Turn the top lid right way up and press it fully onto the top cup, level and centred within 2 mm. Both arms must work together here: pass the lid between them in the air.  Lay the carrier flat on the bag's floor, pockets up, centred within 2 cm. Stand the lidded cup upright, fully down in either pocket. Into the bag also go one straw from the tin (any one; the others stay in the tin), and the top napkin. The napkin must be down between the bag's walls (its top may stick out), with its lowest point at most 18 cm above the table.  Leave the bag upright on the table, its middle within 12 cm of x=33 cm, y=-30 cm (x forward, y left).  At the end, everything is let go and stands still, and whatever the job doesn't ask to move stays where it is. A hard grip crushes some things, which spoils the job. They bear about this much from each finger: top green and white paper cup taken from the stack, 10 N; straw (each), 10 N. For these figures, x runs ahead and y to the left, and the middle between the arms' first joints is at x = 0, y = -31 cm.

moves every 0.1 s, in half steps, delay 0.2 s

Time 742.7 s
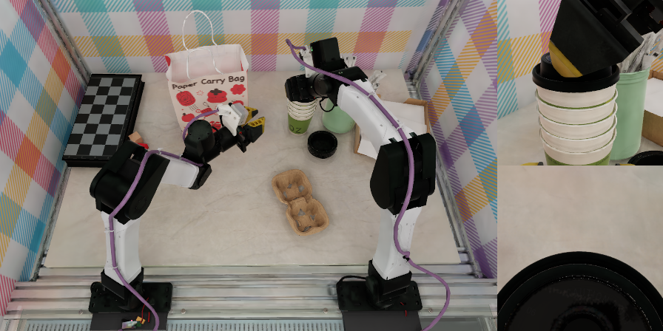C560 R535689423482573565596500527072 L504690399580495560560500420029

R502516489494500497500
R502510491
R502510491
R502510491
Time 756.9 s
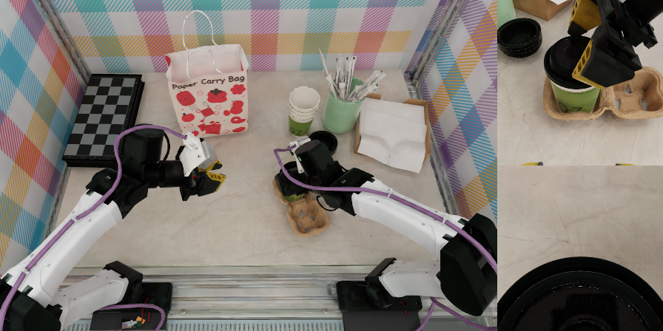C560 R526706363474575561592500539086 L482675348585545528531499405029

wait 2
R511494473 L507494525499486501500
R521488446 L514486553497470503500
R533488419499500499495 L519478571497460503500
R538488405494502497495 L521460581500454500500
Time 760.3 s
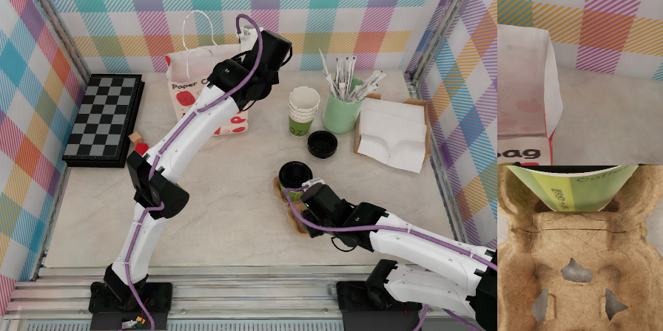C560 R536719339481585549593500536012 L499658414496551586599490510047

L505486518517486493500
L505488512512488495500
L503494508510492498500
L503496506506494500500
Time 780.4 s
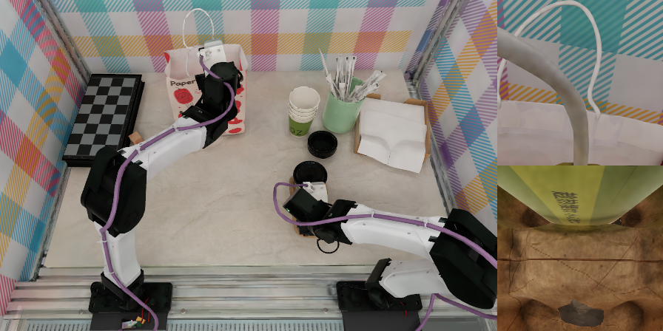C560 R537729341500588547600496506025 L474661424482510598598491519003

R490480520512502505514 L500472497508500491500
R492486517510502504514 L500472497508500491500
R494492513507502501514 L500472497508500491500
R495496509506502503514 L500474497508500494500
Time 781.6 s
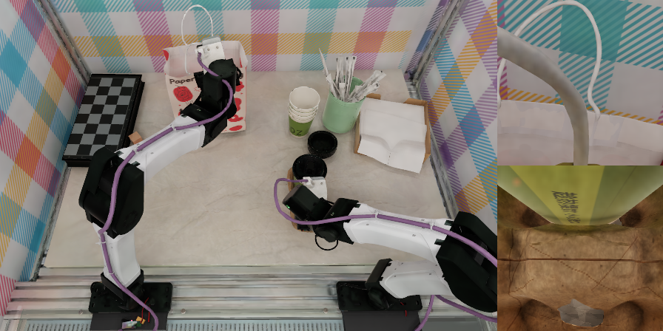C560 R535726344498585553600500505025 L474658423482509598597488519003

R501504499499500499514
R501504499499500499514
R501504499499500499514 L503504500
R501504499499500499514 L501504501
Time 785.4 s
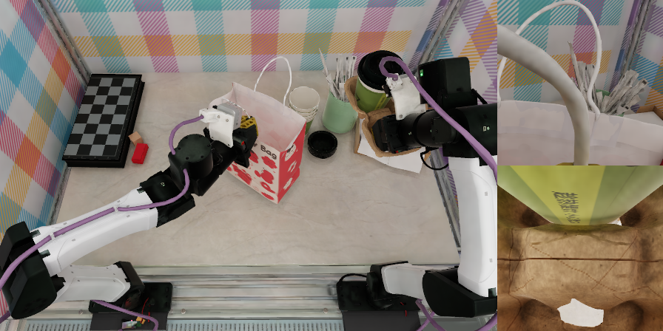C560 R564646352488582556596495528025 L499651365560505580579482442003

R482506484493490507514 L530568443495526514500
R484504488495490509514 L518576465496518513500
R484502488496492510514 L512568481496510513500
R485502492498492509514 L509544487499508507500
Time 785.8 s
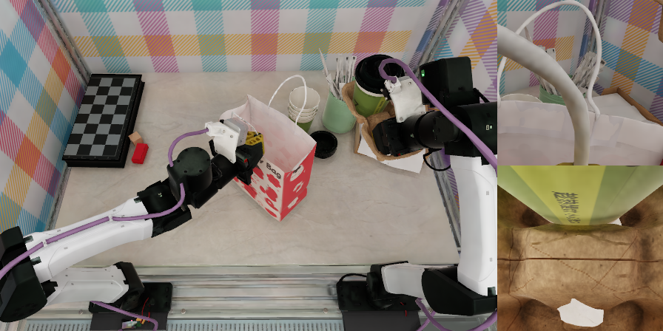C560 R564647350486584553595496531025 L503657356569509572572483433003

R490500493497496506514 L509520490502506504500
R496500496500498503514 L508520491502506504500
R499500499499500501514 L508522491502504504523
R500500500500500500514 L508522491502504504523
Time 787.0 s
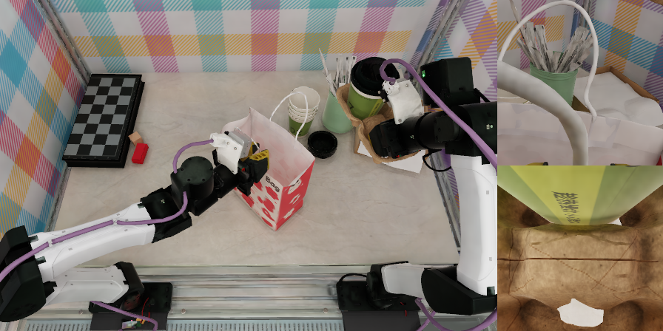C560 R560646350480584551593500537025 L503663352572511568569485430025

R446490533503488500514 L453476474497496503500
R437484532504488501514 L455476487495492509500
R418480537506482500514 L451464486493492510500
R442490531503490500514 L461456489496492507500
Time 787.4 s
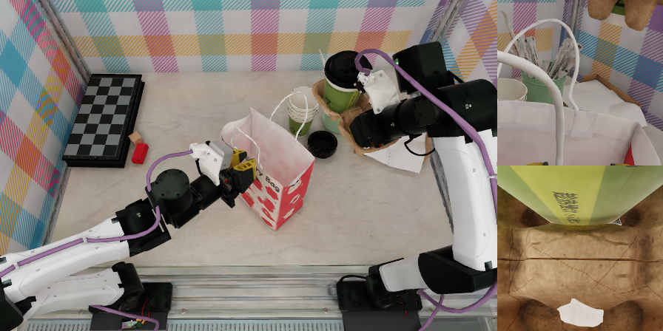C560 R549645355473584547587501549025 L496657345574508567567484427025

R443496521501492499514 L464436495496494507500
R436496515503492500514 L467434500492494515500
R413494513503486500514 L465426500490496518500
R438498515503492500514 L472450501491496516500
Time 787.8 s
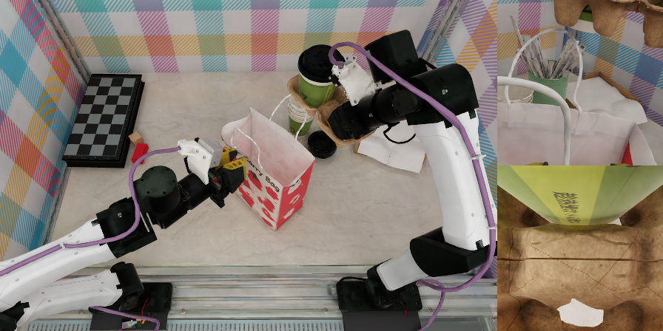C560 R537644358467584543580501559025 L491645343574510567568485428025

R440508516501494499514 L479484508486498525500
R436514515504494498514 L488510511479500535500
R416516513504488498514 L488498511479500538500
R426538519504492498514 L488494508479502538500
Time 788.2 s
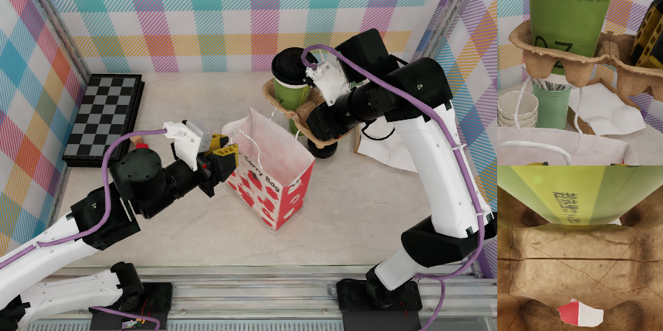C560 R528646357465585539576501565025 L489637343573515567569486429025

R449556524504500498514 L486504506479502535500
R467560522504504498514 L479504503482500532500
R475538518509506502514 L480506501483500528500
R479504514516506509514 L482510500486500525500
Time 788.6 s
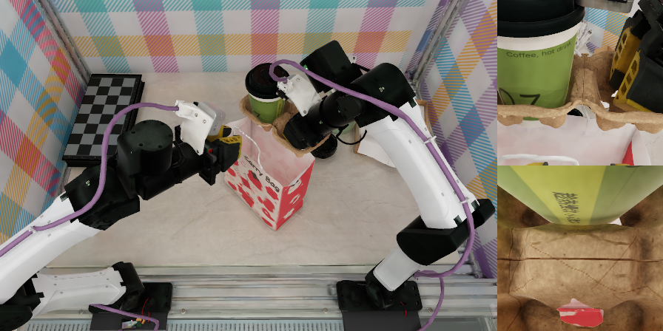C560 R520658357467589531572503570025 L490634345571530564569491428025

R485486514518506510514 L482502502483500528500
R491478510515506508514 L482496505482500529500
R491478510513504506514 L483488507483500531500
R493482507510504504514 L479504503484500526500
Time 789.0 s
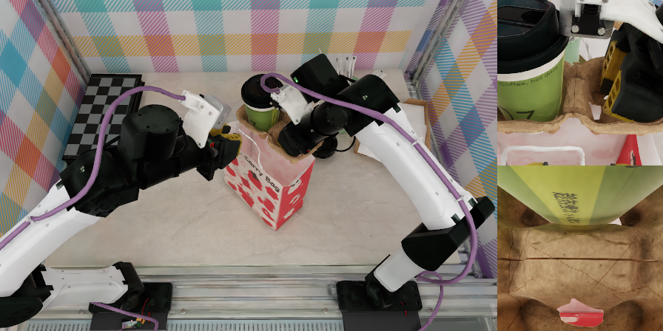C560 R518660358465588533572502570025 L491632346568541561569494427025

R493484507510504504514 L476512497484500526500
R495484506510504504514 L474512499483500528500
R496484504509504502514 L477500501483498528500
R497488503506504503514 L479500503483498528500
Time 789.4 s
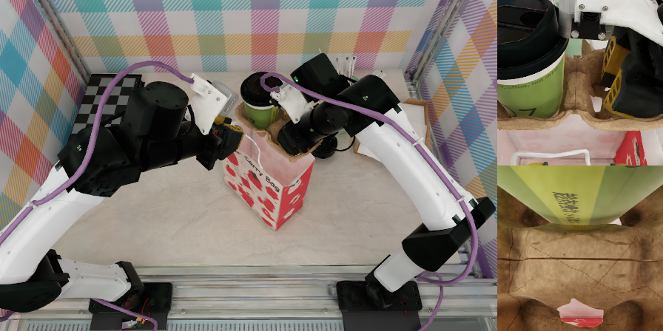C560 R517660359465587535572502569025 L491630346564551557568497426025

R500492503504502501514 L476510500483498525500
R500496503501502501514 L473520497487498521500
R500498500501500501514 L473524494488498516500
R501498499500500500514 L476518494492496512500
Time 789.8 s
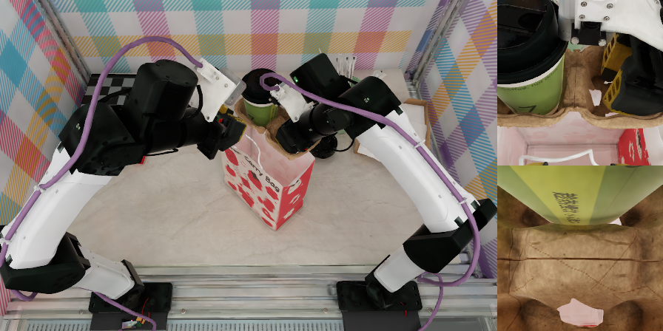C560 R517658359464585538573500568025 L491627347560558555567500426025

R501500499500500500514 L480510498493496507500
R501502499500500500514 L483506501495496506500
R500502500499500499514 L485504502496496504500
R500502500499500499514 L490506502
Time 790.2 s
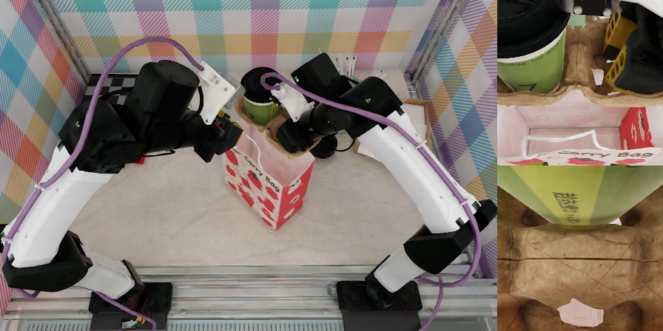C560 R517658359464585538573500568025 L489629346558561553567500426025

R500504500499500499514 L497506500
R500504500499500499514
R500504500499500499514
R500504500499500499514
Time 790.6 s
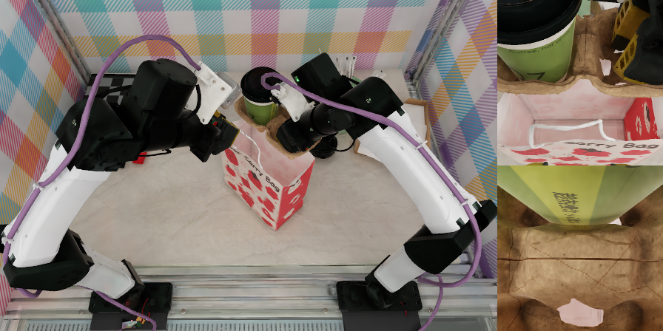C560 R517658359464585538573500568025 L488630347556564553568501427025

R500504500499500499514 L500496500
R500504500499500499514
R500504500499500499514
R500502500499500499514
R500504500499500499514
R487510488494498495514
R473518479488498489514
R476538476478498480514
R488558481467500471514
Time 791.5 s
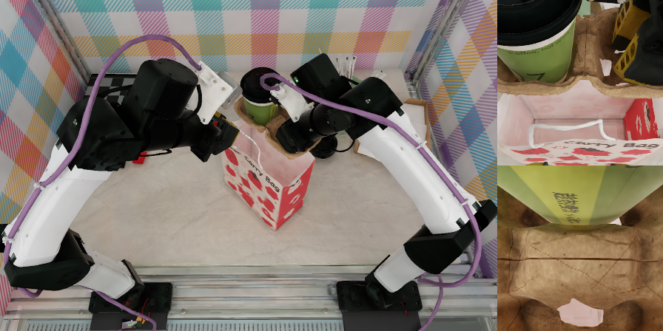C560 R515658358464586537572500569025 L488630347556564553568501427025

R508578485466502466514
R515584484469502469514
R519590479473502473514
R517600481475502474514
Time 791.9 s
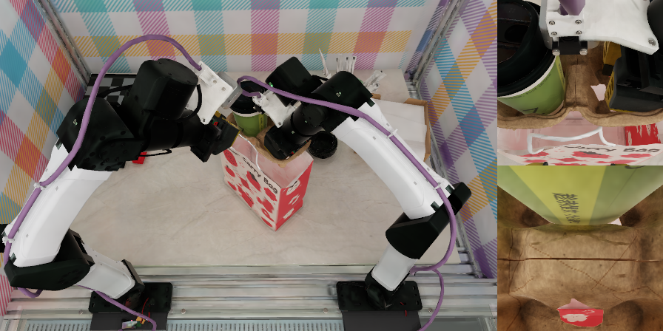C560 R512666357475593526572500569025 L488630347556564553568501427025

R512580487481500480514
R505578494487500488514
R499584501491500492514
R500586500491500492514
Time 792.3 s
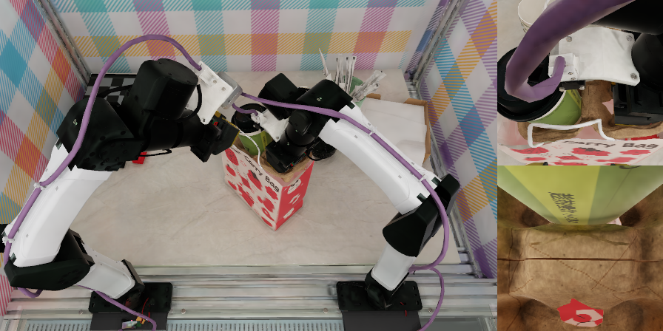C560 R515677354484597516572500569025 L488630347556564553568501427025

R499582501496500496514
R496580504499500499514
R497576503499500499514
R497574503500500500514
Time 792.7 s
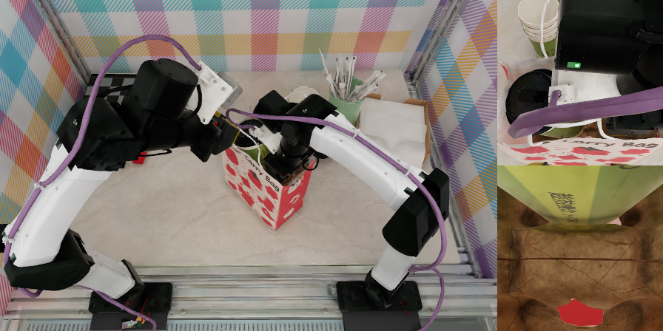C560 R515693353490599510572500569025 L488630347556564553568501427025

R495572506501500501514
R497570503500500500514
R496562504500500500514
R495556506500500500514
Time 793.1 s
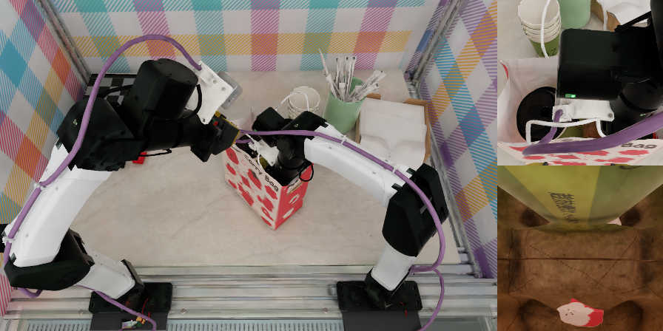C560 R515705353491599509572500569025 L488630347556563553568501427025

R497554503499500499514
R500548500496500496514
R501548499496500496514
R503546497494500495514
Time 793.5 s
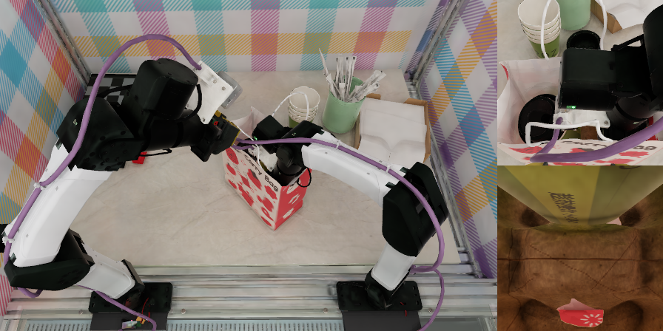C560 R514710354489599511572500569025 L488630347557563553568500427025

R505544494494500495514
R505542494493500493514
R505542494493500493514
R507542493493500493514
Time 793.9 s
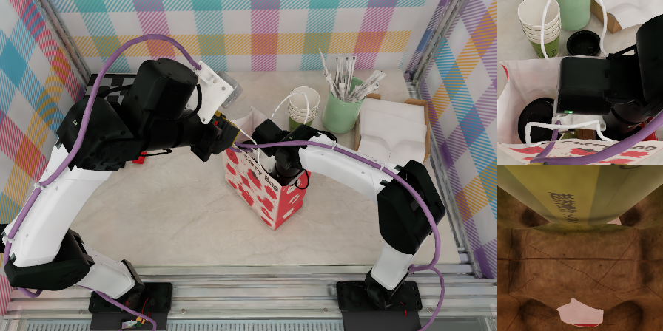C560 R514713355489599511572500569025 L488630347557563553568500427025

R508540491493500493514
R508534491494500495514
R508528491494500495514
R509526490494500495514
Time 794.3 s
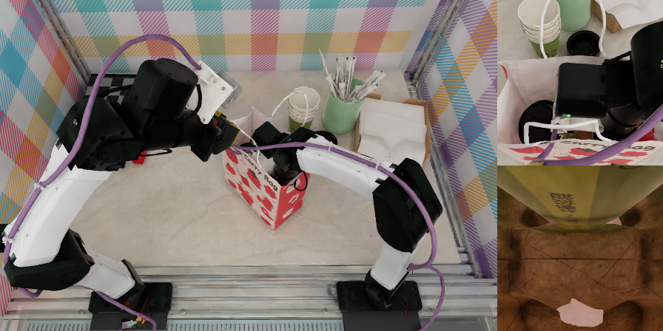C560 R513716355489599511572500569025 L488630347557563553568500427025

R509524490493500493514
R509524490493500493514
R509522490493500493514
R509520490494500495494
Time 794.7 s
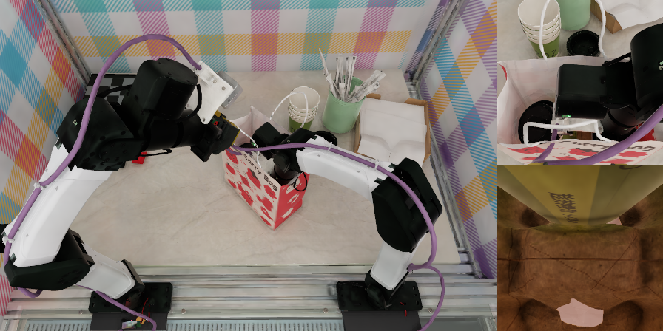C560 R513717355489599511572500569025 L488630347557563553568500427025

R508514491496500496494
R504506496496500499488
R501502499497500500489
R501502499497500500491
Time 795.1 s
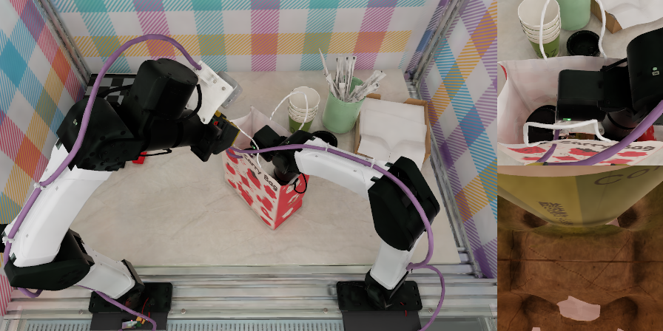C560 R514719354492599509572500569017 L488630347557563553568500427025

R500498500500500500495
R500500500
hold
hold
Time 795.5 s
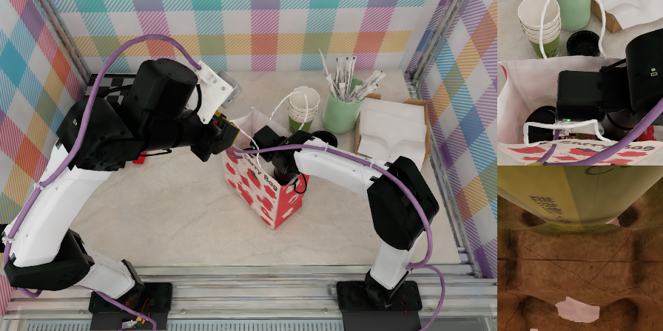C560 R514719354492599509572500569004 L488630347557563553568500427025

hold
R493484507503500503500
R487468515506500508500
R473468530512500514500
R461472543518500519500
R467478537516500515500
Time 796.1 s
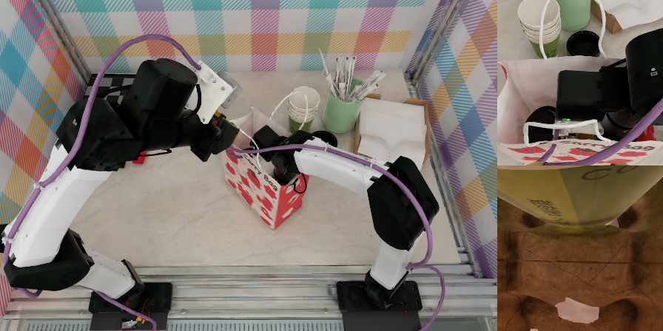C560 R514718355491599510572500569004 L488630347557563553568500427025

R471492533513500512500
R477504528510500509500
R481506524509500508500
R485512519506500505500
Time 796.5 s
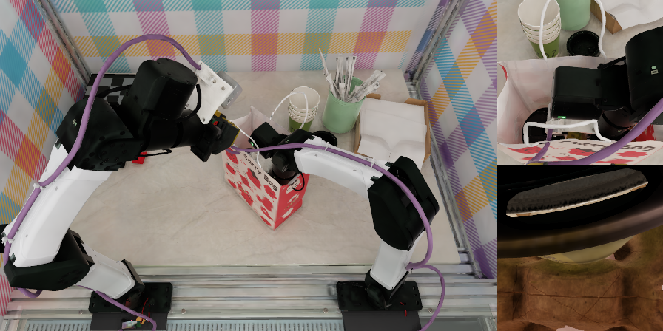C560 R511718358486598515572500569004 L488630347557563553568500427025

R489516515504500504500
R491522513
R495516509
R493514510
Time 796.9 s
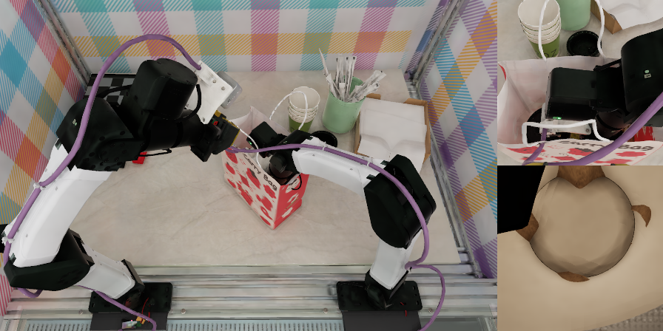C560 R509720360485597516572500569004 L488630347557563553568500427025

R493514510504500504500
R493518510
R495516509
R493508510
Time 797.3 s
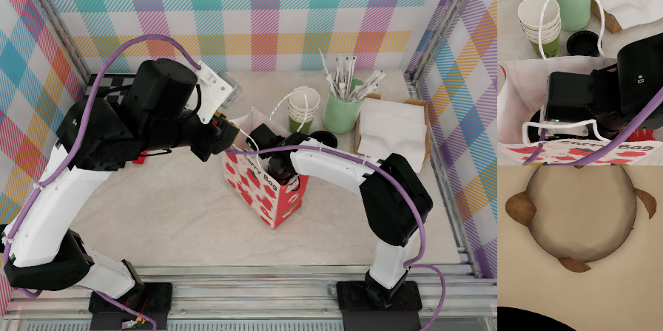C560 R509722361484597517572500569004 L488630347557563553568500427025

R495504509
R497504506
R497504506
R499504504
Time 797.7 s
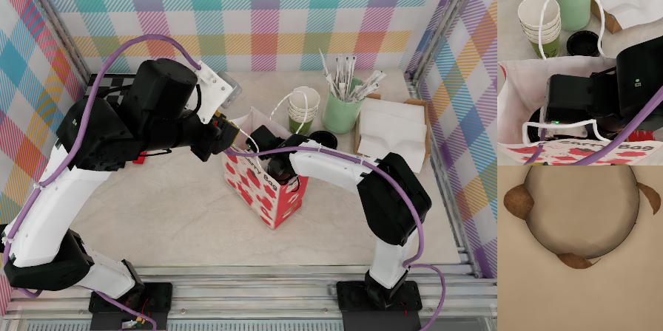C560 R508723361484597518572500569004 L488630347557563553568500427025

R499502504
hold
hold
hold
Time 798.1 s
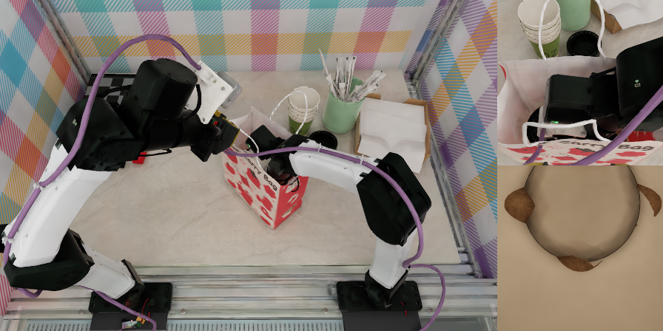C560 R507723362483597518572500569004 L488630347557563553568500427025

R504466496
R508430491501500501500
R513392485
R516356482506500508500
R524332476509500511500
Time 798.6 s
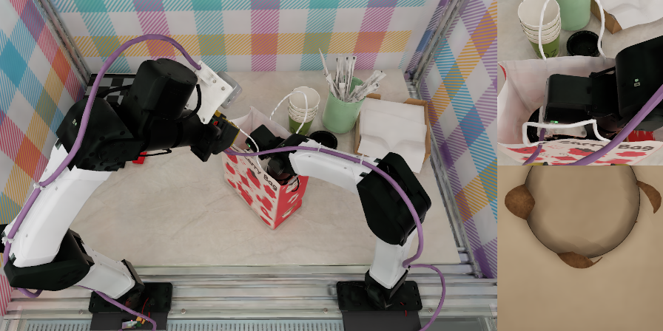C560 R508721361484597517572500569004 L488630347557563553568500427025

R534328466511500512500
R531376466506500505500
R524426470
R519464479
